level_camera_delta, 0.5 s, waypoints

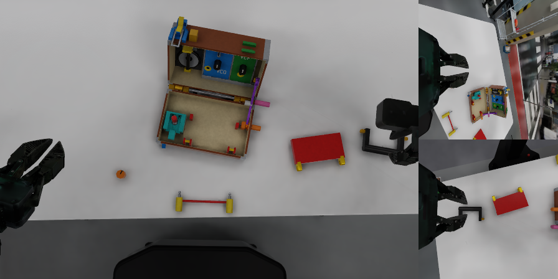R 426 785 124, -1 100 -3, 18 3 98, 33. L -270 645 100, 19 71 68, 96 0 -27, 14. Camera 843, 2 98 17, 100 -2 0

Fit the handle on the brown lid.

R499541497499500500501 L500500500500500500499
